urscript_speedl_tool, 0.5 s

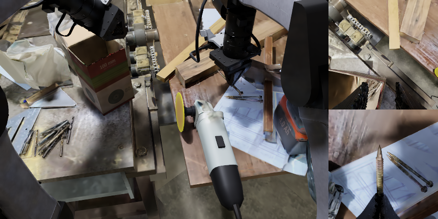R 140 481 489, 1 100 -4, 87 1 50, 4. L -125 347 528, 35 80 49, 76 6 -65, 30. Camera 567, -4 77 64, 100 6 0

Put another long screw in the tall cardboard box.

speedl(in_tool([0.044, -0.052, -0.040, 0.27, 0.15, 0.98]), a=5) # right
rq_move(255) # right
speedl(in_tool([0.036, 0.113, 0.035, 0.10, 0.67, -0.01]), a=5) # left
rq_move(171) # left
